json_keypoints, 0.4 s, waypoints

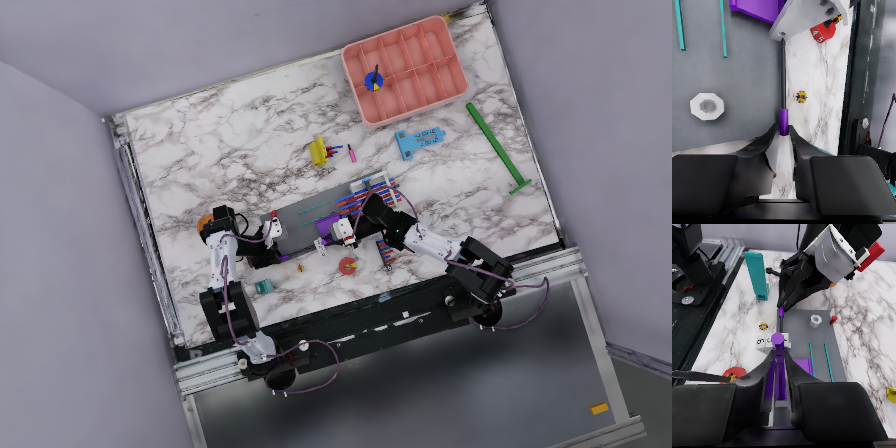R 260 65 96, -9 97 -24, 99 10 4, 14. L 259 211 34, -30 -73 -62, -86 -7 50, 12. Camera 228 49 1462, 5 -1 -100, -29 -96 0
{"right": {"points": [270.4, -50.9, 125.7, 243.3, 63.3, 95.8, 277.0, 66.7, 97.2]}, "left": {"points": [294.7, 297.8, 108.2, 245.1, 209.5, 41.8, 272.9, 211.8, 25.9]}}

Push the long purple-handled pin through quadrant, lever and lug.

{"right": {"points": [270.5, -50.9, 125.8, 250.3, 64.1, 96.1, 270.2, 66.0, 96.9]}, "left": {"points": [296.5, 298.2, 109.6, 252.6, 209.4, 41.1, 269.9, 210.9, 31.1]}}
